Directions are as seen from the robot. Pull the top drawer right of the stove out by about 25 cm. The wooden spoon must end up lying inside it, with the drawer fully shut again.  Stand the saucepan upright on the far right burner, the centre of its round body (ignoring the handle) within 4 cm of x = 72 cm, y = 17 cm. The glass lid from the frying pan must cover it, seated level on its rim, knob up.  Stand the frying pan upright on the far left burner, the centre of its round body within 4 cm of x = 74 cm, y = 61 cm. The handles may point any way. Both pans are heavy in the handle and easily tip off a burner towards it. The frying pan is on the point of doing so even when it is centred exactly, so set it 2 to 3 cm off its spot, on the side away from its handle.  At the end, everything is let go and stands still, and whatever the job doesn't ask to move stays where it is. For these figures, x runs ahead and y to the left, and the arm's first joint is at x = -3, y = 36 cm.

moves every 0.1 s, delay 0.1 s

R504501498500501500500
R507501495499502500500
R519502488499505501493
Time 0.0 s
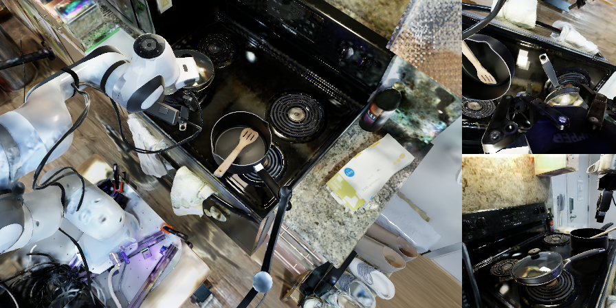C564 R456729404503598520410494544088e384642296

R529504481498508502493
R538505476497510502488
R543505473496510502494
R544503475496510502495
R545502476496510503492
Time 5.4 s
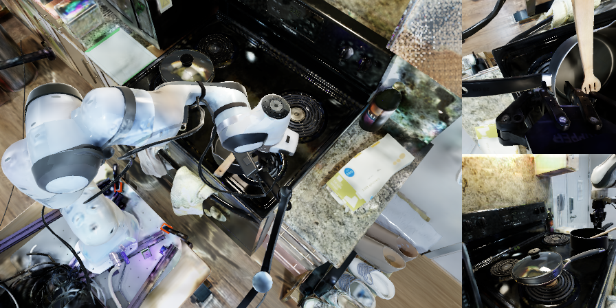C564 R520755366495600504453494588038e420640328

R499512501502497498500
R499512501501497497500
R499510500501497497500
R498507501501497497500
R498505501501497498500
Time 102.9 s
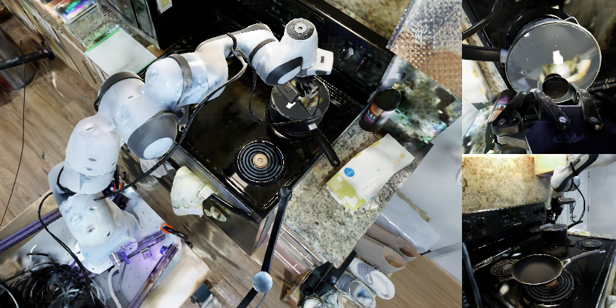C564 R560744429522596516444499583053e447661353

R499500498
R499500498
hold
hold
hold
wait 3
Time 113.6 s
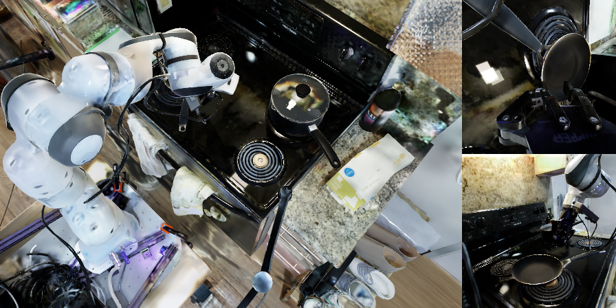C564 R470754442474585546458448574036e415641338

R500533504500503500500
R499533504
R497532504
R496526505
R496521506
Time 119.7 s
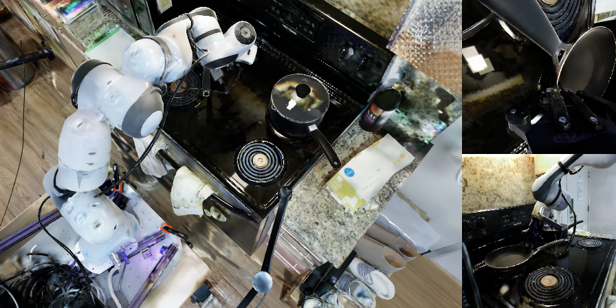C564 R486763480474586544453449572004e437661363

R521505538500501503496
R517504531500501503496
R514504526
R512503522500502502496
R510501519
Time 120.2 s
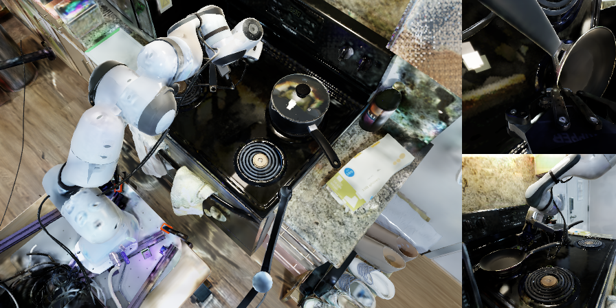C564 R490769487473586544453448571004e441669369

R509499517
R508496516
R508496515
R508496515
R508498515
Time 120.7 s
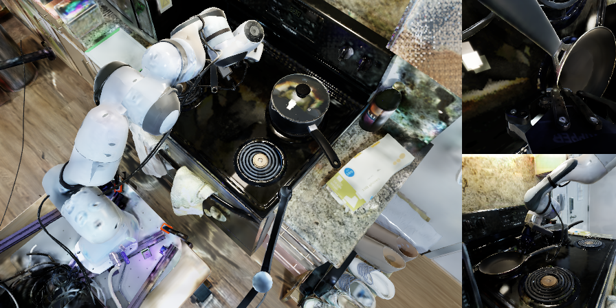C564 R490772488472586544453448571004e442671371

R508500515
R508500514
R508500513
R507500512
R507500511
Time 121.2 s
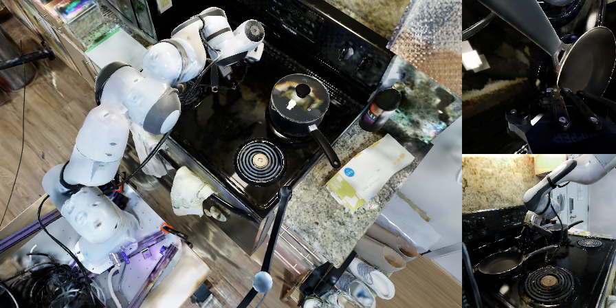C564 R491772489473585544453448571004e443673371

R506500510
R505499508
R504499506
R502499503
hold
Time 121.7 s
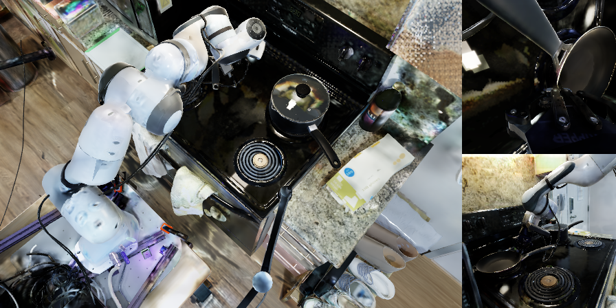C564 R492772492473585544455448572004e444675373

hold
hold
hold
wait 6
R499499499500500500533
R499499499500500500533
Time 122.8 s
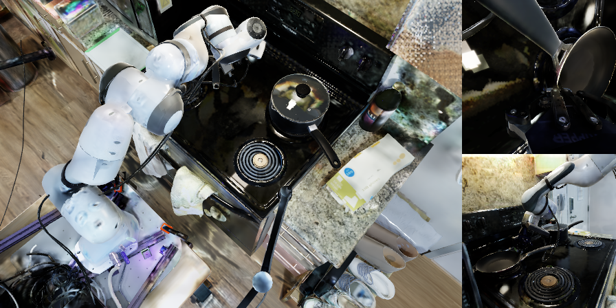C564 R493772492473585544455448572006e444675373

R499499499500500500531
R499499499500500500523
R499499499500500500514
R499499499500500500506
hold
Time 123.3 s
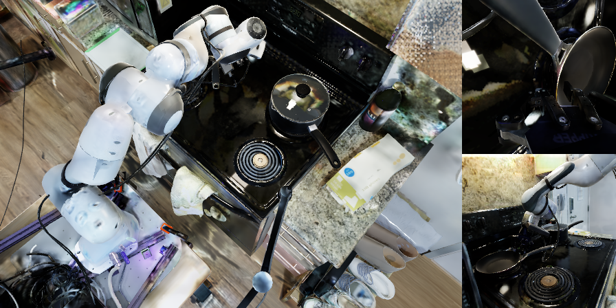C564 R493772492473585544455448572037e444675373

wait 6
R501495496
R502491494
R506479489
R508468484
R509452481
R509441479
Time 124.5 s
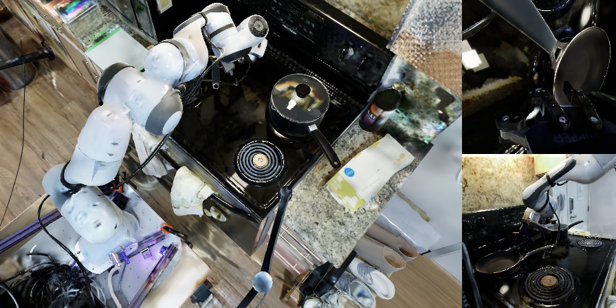C564 R495765490473585545455447572037e443672370

R505440483
R503444487
R500460491
R500474494
R501489497
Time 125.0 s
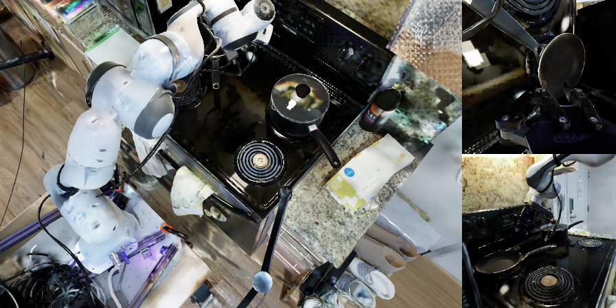C564 R496745486473585545455447572037e441664365

R502498498
R503502498
R503502499
R504502499
R503501499
R503501500
R502501501
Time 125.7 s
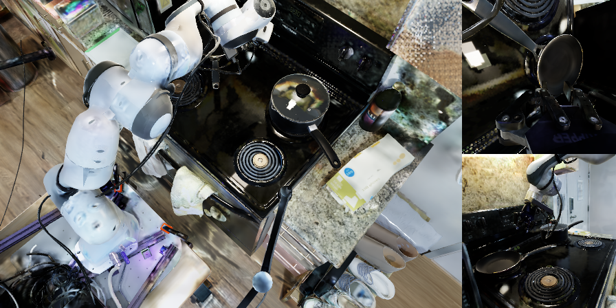C564 R496744485473585544455448572037e440663364

R501500502
R501500503
R501500503
R501500503
R501500503
R501500502
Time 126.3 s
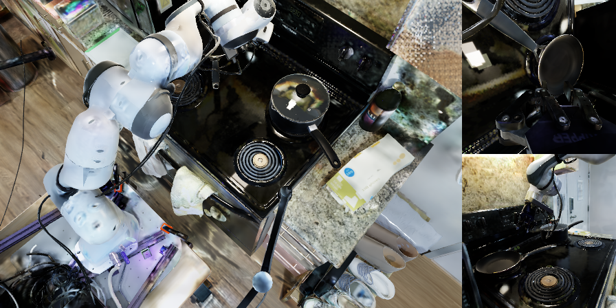C564 R496744485473585544455448573037e440663364

R502500502
R502500502
R501501502
R501501501
hold
hold
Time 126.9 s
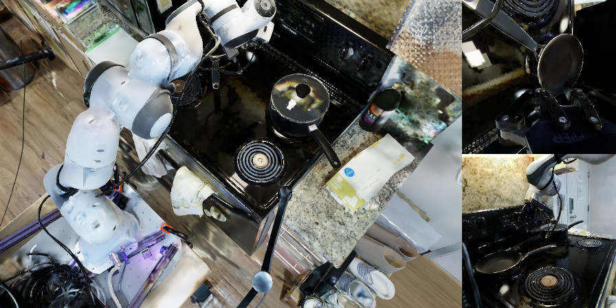C564 R497744485473585544455448572037e440664365

hold
hold
hold
hold
hold
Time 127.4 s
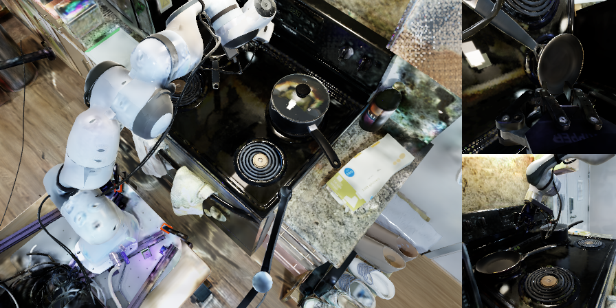C564 R497744485473585544455448572037e440664365

hold
hold
hold
hold
hold
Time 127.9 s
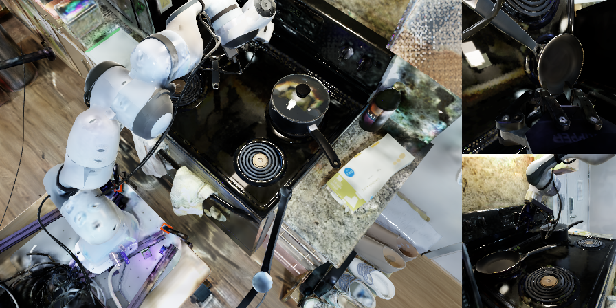C564 R497744485473585544455448572037e440664365

hold
hold
hold
hold
hold
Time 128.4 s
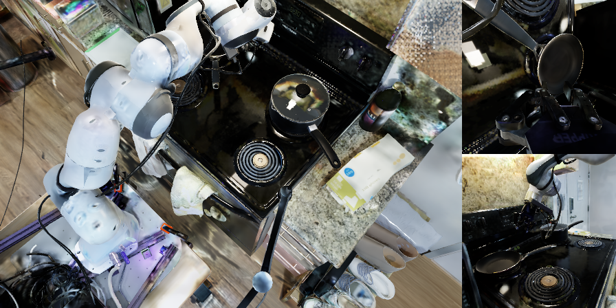C564 R497744485473585544455448572037e440664365

done
